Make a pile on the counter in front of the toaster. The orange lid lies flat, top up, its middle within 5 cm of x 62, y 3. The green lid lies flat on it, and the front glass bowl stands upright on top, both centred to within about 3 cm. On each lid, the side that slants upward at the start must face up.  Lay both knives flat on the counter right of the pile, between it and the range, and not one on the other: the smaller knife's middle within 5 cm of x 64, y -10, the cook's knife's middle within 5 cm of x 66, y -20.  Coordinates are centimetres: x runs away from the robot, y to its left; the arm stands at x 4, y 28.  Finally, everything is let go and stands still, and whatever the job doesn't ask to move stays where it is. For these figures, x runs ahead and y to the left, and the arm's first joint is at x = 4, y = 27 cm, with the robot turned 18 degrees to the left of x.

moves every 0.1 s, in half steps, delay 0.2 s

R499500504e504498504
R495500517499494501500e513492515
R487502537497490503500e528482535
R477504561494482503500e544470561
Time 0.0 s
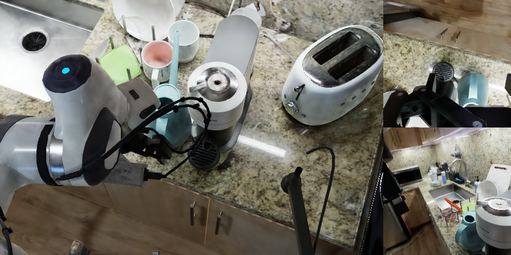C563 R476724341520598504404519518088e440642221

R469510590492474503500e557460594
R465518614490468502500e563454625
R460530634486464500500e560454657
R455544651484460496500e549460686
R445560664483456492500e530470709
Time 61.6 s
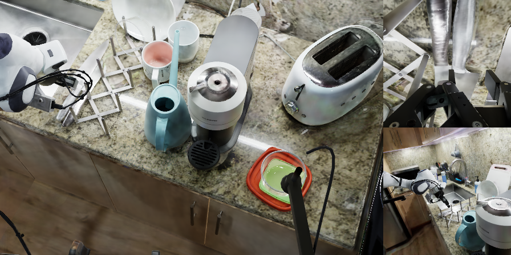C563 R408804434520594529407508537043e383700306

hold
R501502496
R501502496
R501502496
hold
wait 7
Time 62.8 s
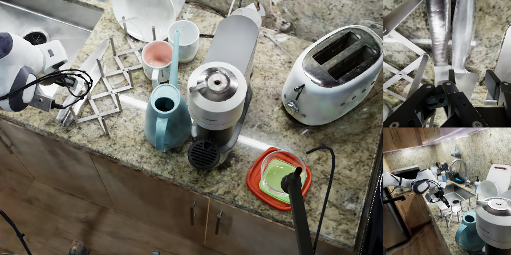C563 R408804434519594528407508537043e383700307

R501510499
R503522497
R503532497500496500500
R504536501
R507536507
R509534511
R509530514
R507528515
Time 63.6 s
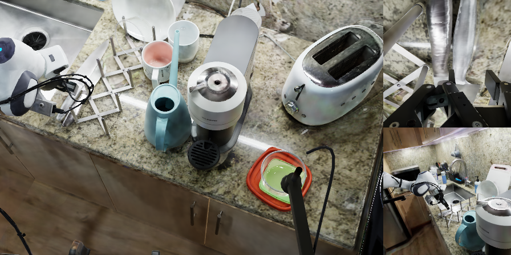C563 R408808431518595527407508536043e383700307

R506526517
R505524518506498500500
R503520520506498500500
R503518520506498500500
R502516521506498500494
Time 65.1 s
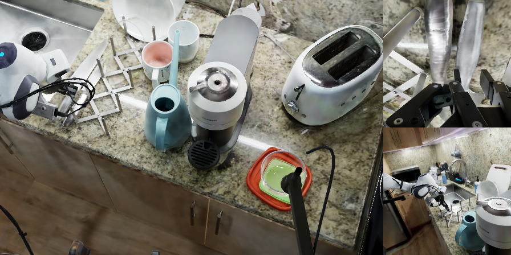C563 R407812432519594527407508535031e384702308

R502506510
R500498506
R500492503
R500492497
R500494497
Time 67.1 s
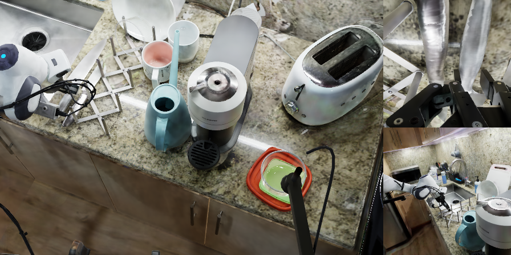C563 R408814434519594529407508536031e384705309

hold
R500500500500500500469
R499500501500500500469
R499500501500498500472
R499500501500498500476
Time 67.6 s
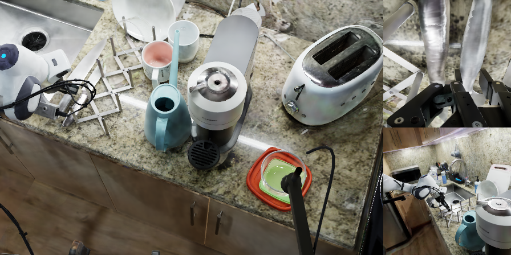C563 R408813433519594529407508536027e384705308

R499500501500498500476
R499500501500498500476
R494480503
R490458504
R489426506
R490400504
R496370490500500497490
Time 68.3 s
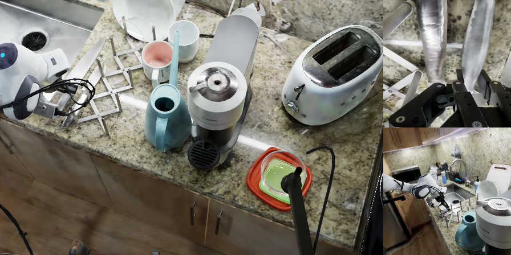C563 R407812434518594529407507536025e383703308

R497352475499502496490
R517350436494516483490
R536358402491530469490
R554378369491546463490
R564396353495556459490e453474388
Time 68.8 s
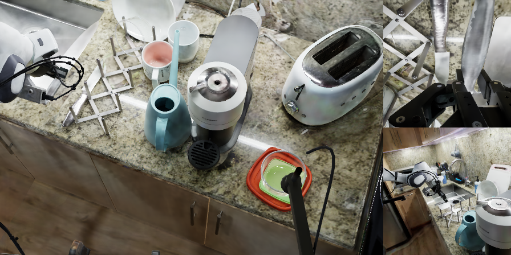C563 R406789431522594527408511537025e381693300

R571414346499562463490e457484389
R575420347504566465490
R575426347509568473490
R576430349514568474490
R576442349518570478490
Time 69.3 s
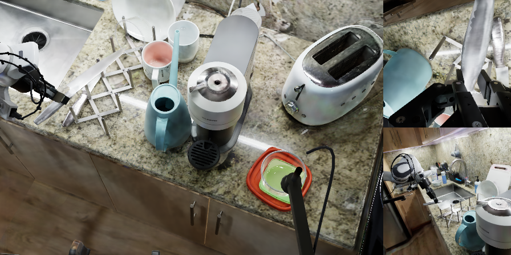C563 R417773401546589506431531565025e374688281

R575452350522570480490
R579480357525568485490
R585502365525566491490e491506411
R593538389525558500490e496504443
R599564412526550508490
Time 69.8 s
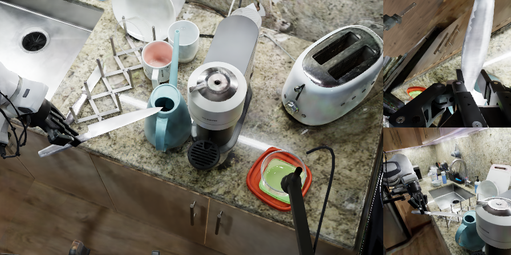C563 R430770369551585487468533589025e371686265

R608582443528540511490
R617592462530532509490
R630586478530522504490
R641578489528514499490
R657550504527504495490
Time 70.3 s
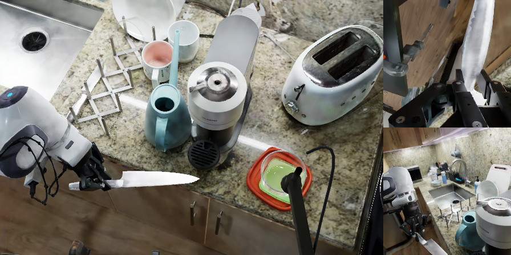C563 R450786348541589481495523597025e370687261

R667528514525498491490
R674498526522492491490
R679478533520488491490e551472640
R682458542515482493490e569460650
R681448546514480494490
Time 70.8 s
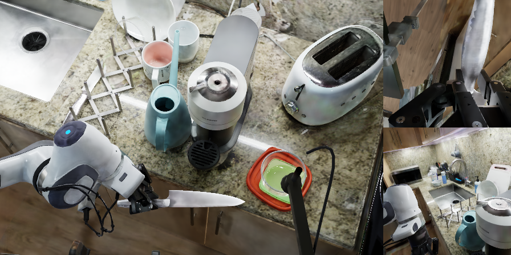C563 R480796341544589488498514599025e372690277

R674442556513476498490
R670438566513474498490
R671430582513468498490
R674424590513466498490
R679422597513464496490e656438606
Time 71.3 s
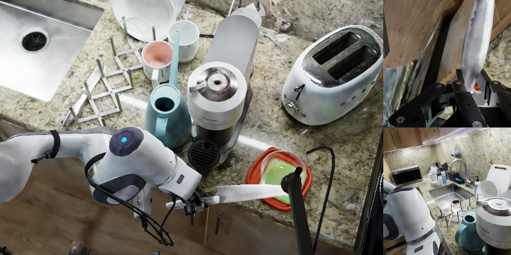C563 R511791341546589495486513598025e385686302

R686422601513462496490e663442593
R686428604511464494490
R686432604511464494490
R684442602510466493490
R677454598507466496490
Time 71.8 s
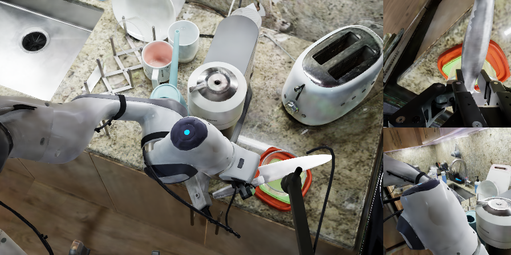C563 R540783351543590505465511593025e410679320

R677468590503466494490
R681476583501466493490
R689490566496462490490e668536536
R696506550491458489490e672552529
R696534524484452488490
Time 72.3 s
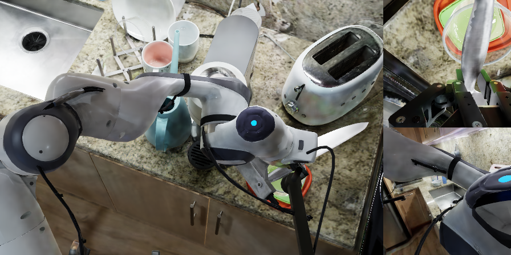C563 R568779363540590515448509585025e436679330

R692558505479450488490
R666578477476448488490
R642590459477448489490
R602584448481450490490
R572570445487454493490
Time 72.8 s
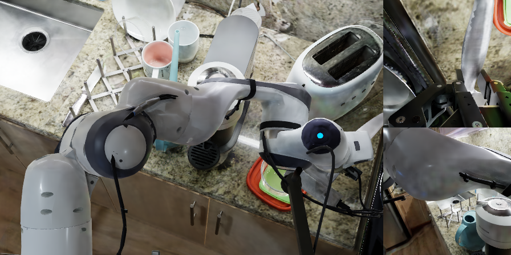C563 R597787361537591519426517565025e464686332

R551558452491464495490
R537550461496470496490
R532546478499480496490e545522488
R529546490500488494490e539528491
R530542498500494494490
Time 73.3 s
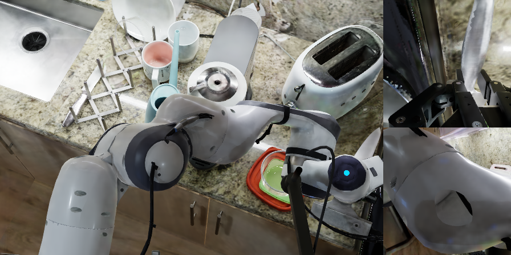C563 R605801349532592520413521545025e477693330

R531536502500496492490
R534530502498498490490
R535526501498500490490
R537524496498500490490
R537520496498500490490
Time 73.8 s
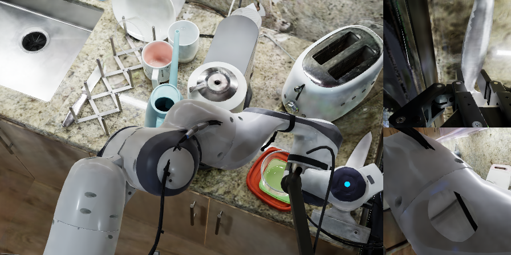C563 R604808349530593522411519541025e481695329

R538514495498500490490
R538510495498500490490
R537506496498500490514
R535504495498502490513
R534504497498502490513
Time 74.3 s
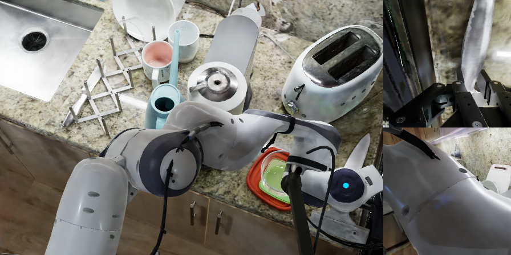C563 R604810349530593522411519541025e482697329

R532506495498502490506
R525510494498500493500
R517512494
R508510497
R503506500
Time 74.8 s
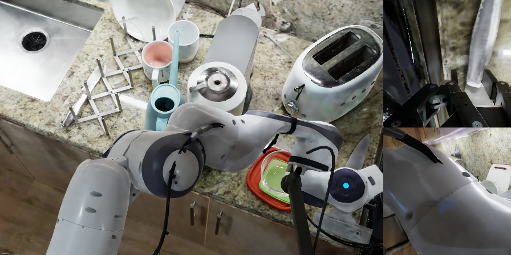C563 R608810349533592522412522542038e483698329

hold
hold
R499496501
R497494500
R497494500
